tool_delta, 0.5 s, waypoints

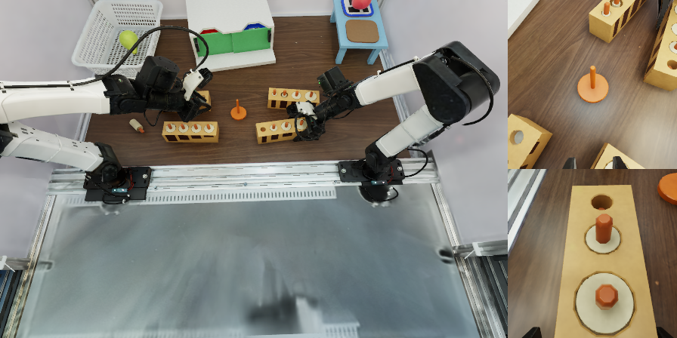R 132 716 447, -74 65 -14, -17 2 99, 74. L -150 612 470, 61 68 41, 55 1 -83, 23. Camera 746, 0 92 39, 100 0 0

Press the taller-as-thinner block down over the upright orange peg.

R500504500498500500501 L500500500500500500501
